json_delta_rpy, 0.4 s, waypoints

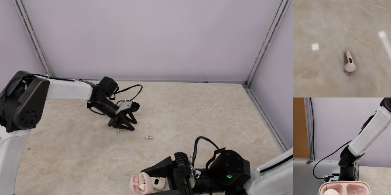R 48 -3 221, -16 97 16, 99 17 -1, 49. L 366 67 58, -16 -77 -61, -98 20 0, 32. Camera -146 -6 657, 75 2 -66, 3 -100 0

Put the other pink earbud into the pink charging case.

{"right": {"position": {"x": 0.1, "y": 0.1, "z": -0.2}, "rotation": {"roll": -0.1, "pitch": 0.0, "yaw": 0.0}, "grip": 0.43}, "left": {"position": {"x": -7.5, "y": -10.3, "z": -11.7}, "rotation": {"roll": -2.4, "pitch": 1.8, "yaw": -2.6}, "grip": 0.35}}
